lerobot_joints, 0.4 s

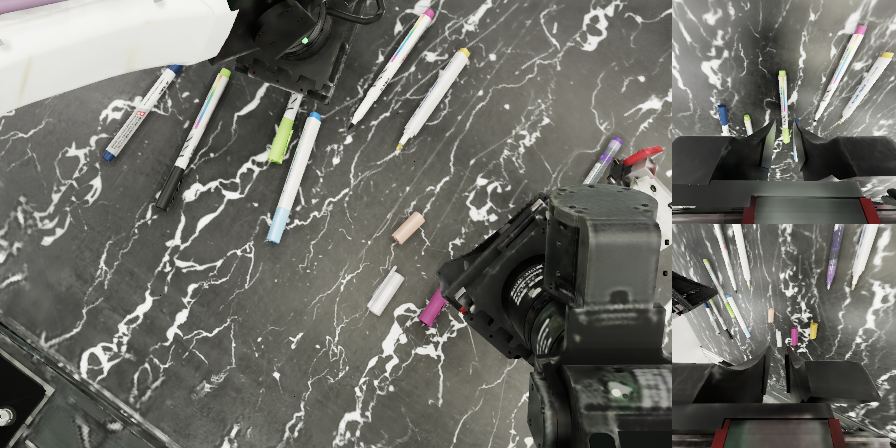R joints 36 101 68 -26 -7 44, 308 -27 85, 35 41 -84, -3 -89 -45, 22. L joints -19 113 80 -41 -11 -31, 379 190 42, 31 10 -95, 25 -97 -2, 25. Camera 178 -4 760, 15 12 -98, 58 -82 -2
{"right_j1.pos": 36.5, "right_j2.pos": 101.2, "right_j3.pos": 68.1, "right_j4.pos": -26.1, "right_j5.pos": -7.5, "right_j6.pos": 44.4, "right_grip.pos": 24, "left_j1.pos": -18.6, "left_j2.pos": 113.3, "left_j3.pos": 79.9, "left_j4.pos": -41.4, "left_j5.pos": -11.3, "left_j6.pos": -31.3, "left_grip.pos": 28}

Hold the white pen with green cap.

{"right_j1.pos": 32.6, "right_j2.pos": 99.2, "right_j3.pos": 63.2, "right_j4.pos": -15.2, "right_j5.pos": -17.2, "right_j6.pos": 45.2, "right_grip.pos": 42, "left_j1.pos": -18.3, "left_j2.pos": 113.3, "left_j3.pos": 78.5, "left_j4.pos": -37.6, "left_j5.pos": -13.1, "left_j6.pos": -33.4, "left_grip.pos": 28}
